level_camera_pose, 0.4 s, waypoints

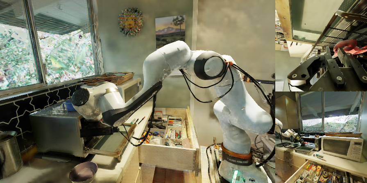R -211 344 744, -1 66 75, -100 2 -3, 24. Camera 508, -1 22 98, 100 5 0
R447586436499566575400502497024

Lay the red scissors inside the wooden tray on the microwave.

R446588436497567574400500496000
